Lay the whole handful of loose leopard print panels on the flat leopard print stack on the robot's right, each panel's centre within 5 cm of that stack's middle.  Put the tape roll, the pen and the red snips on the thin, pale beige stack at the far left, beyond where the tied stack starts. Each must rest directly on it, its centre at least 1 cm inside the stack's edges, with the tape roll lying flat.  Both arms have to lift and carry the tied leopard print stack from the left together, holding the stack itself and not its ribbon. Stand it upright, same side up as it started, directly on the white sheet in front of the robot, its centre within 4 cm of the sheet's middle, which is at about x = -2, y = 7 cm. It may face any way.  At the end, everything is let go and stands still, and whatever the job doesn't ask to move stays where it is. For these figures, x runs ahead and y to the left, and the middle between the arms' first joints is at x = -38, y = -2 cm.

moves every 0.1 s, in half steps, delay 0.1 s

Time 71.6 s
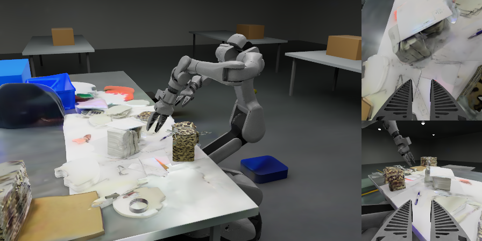C520 R492674788461529413409499541046e596606846 L458667656454589508577535552045e556567607

L502490569491530497500
L504490559494524498500
L503490561494524498500
L509498569491530497500e467456539
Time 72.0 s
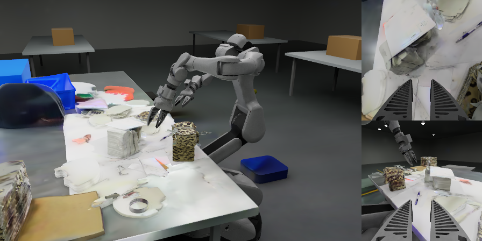C520 R492674788461529413409499541046e596606846 L458665666458590511586536537045e550562612

L504496559492524497500e472458535
L502490558492524497500
L512502566492530493500
L510502555493524495500
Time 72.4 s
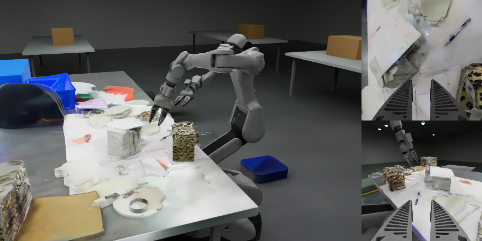C520 R492674788461529413409499541046e596606846 L460666678464592513592534518045e544555619

L510504555493524495500
L517512564492528493500
L513508552494522493500
L515510552492524493500
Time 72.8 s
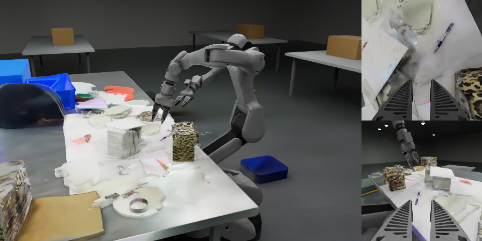C520 R492674788461529413409499541046e596606846 L462667689470594514595530500045e538552627

L520514563490530492500
L516510550494522493500
L514512548494522493500
L519516558491530490500
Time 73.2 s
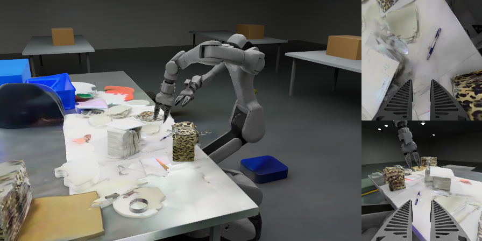C520 R492674788461529413409499541046e596606846 L465670699478597513596524483045e533550635

L516512550492524493500
L516512550494522493500
L521516559491528490500e473510556
L516514549492522493500
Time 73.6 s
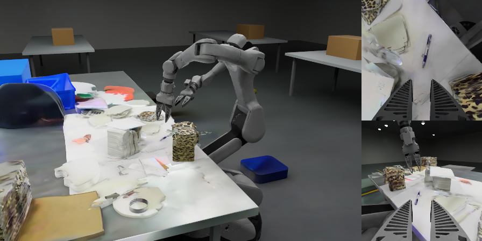C520 R492674788461529413409499541046e596606846 L467672709485598510592517466045e529549645

L518528549496518494500
L519542552496520494500
L520546550495518492500
L515556542498510495495
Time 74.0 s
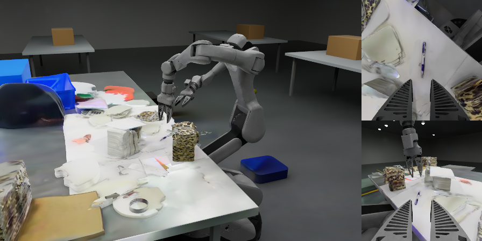C520 R492674788461529413409499541046e596606846 L469678718491599508587512453045e524553655

L511566534499506497495
L511564528499504497495
L508540520
L506534517501500498495
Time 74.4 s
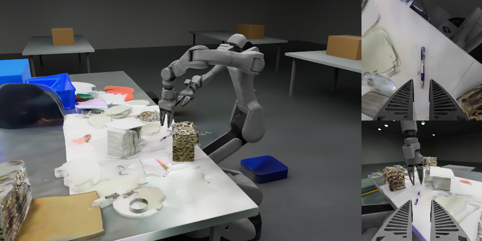C520 R492674788461529413409499541046e596606846 L471689724493599507586510449039e521560662

L503536514500500500495e492534505
L504536512e492532505
L509530512
L505524508
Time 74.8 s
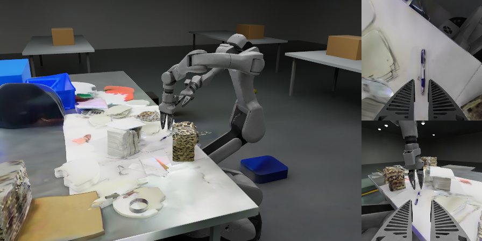C520 R492674788461529413409499541046e596606846 L471695727493599507585510449034e519565664

L502518505
L502516505
L502514505
L502514505
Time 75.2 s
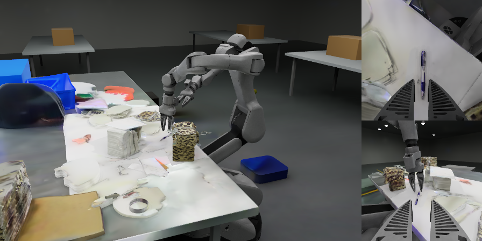C520 R492674788461529413409499541046e596606846 L471698728493599507585510449034e519567665

L501514503
L501514503
L501508503
L502504501
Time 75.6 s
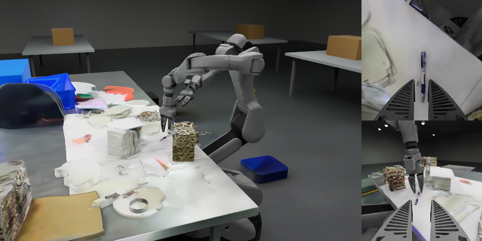C520 R492674788461529413409499541046e596606846 L472700728493600507586510449034e518569666

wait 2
L502508501500500500495
L504512501500498500495
L506512502
L506512502
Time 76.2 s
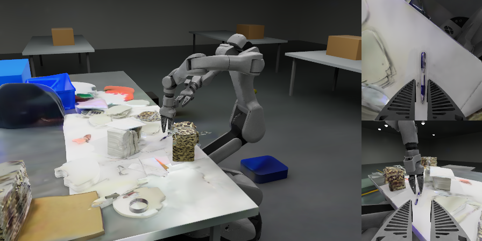C520 R492674788461529413409499541046e596606846 L472701729492599507586510450029e518570666

L506512502
L504512501
L502514501
L502514501
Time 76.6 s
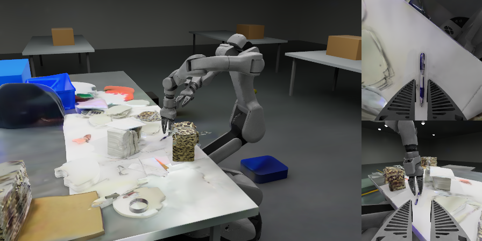C520 R492674788461529413409499541046e596606846 L472703729493599507586510450029e518571667

L501514503
L499510502
L502508501
L502506501
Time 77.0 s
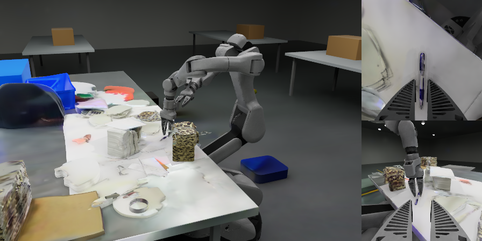C520 R492674788461529413409499541046e596606846 L472705729492599507586510450029e518573667

L502506501
L501506503
L501506503
L501506503e498512493
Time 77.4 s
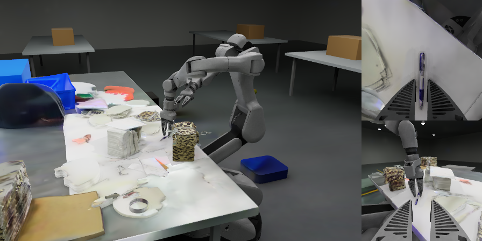C520 R492674788461529413409499541046e596606846 L472706729492600506586510450029e518573667

L501506503e498512493
L504506501
L503506499
L500500500
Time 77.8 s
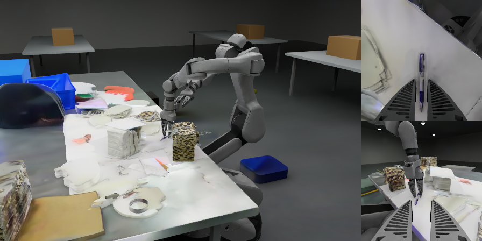C520 R492674788461529413409499541046e596606846 L472707729493599507586510450029e518575667

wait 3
L500500500500500500495
L500500500500500500495
L500500500500500500492
L500500500500500500492
L500500500500500500492
